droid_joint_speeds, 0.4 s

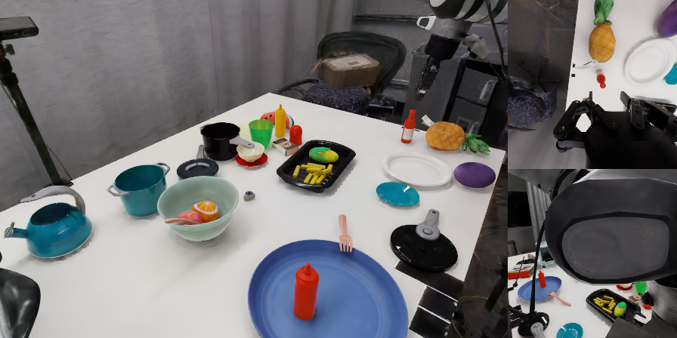R joints -42 26 3 -103 9 135 -61, 541 -410 158, 16 4 -99, -27 96 0, 68. Camera 311 588 487, 56 -63 -53, -76 -65 -3

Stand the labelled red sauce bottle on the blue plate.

[0.00, 0.00, 0.00, 0.00, 0.00, 0.00, 0.01, 0.22]
